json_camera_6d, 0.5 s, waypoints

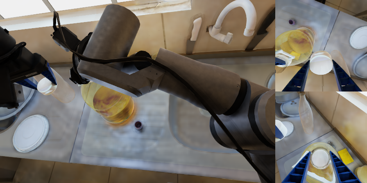R -160 -70 531, -43 -1 91, 58 -77 27, 45. L -280 -22 509, 21 47 86, -95 31 7, 52. Camera 706, -21 -47 -86
{"right": {"position": [-0.160, -0.070, 0.531], "rotation": [-0.698, -0.634, -0.332, 0.576, -0.773, 0.266], "gripper": 0.045}, "left": {"position": [-0.280, -0.022, 0.509], "rotation": [0.236, 0.827, -0.511, -0.948, 0.312, 0.066], "gripper": 0.052}}

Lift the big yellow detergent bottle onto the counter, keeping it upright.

{"right": {"position": [-0.154, -0.068, 0.537], "rotation": [-0.707, -0.636, -0.310, 0.579, -0.772, 0.262], "gripper": 0.000}, "left": {"position": [-0.280, -0.022, 0.509], "rotation": [0.237, 0.826, -0.511, -0.948, 0.313, 0.066], "gripper": 0.011}}
